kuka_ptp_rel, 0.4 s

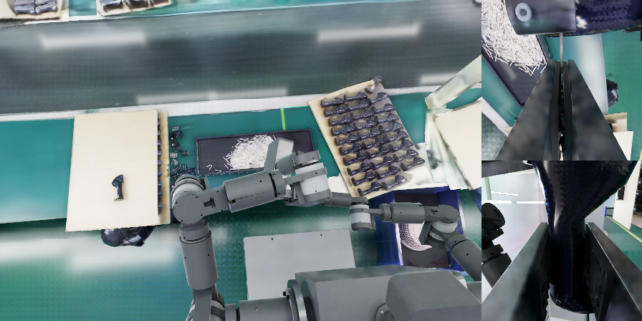R joints 138 -94 -1 78 56 17 -96, 322 186 195, 14 97 19, 2 19 -98, 17. L joints -31 87 8 -85 -112 99 27, 375 208 218, 12 24 -96, -96 27 -5, 0. Camera 168 293 1139, 27 -2 -96, -8 -100 0

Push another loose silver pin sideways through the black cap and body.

R: PTP_REL {A1 -0.08, A2 0.02, A3 0.12, A4 0.16, A5 0.21, A6 -0.14, A7 0.25}
R: GRIP(0.0)
L: PTP_REL {A1 -0.14, A2 0.62, A3 0.14, A4 0.69, A5 -0.57, A6 0.09, A7 -3.22}
